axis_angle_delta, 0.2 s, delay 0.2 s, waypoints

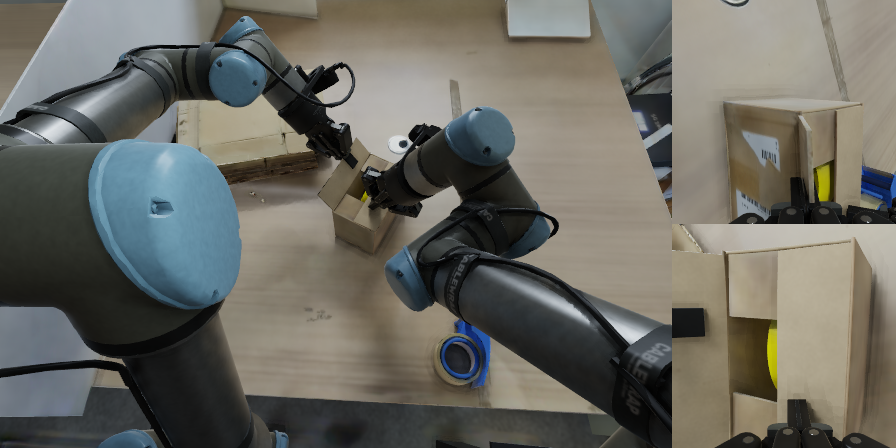R 478 -3 130, 18 40 -90, -37 -82 -44, 0. L 570 52 135, -29 -64 -71, -29 -65 70, 3. Camera 105 7 788, 44 9 -89, 9 -99 -5

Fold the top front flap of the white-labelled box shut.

right position: -0.2 -0.1 -0.3; rotation: -0.86 0.40 0.32 0.4
left position: 0.0 0.1 0.8; rotation: -0.78 0.58 -0.22 0.5; gripper: 4.0
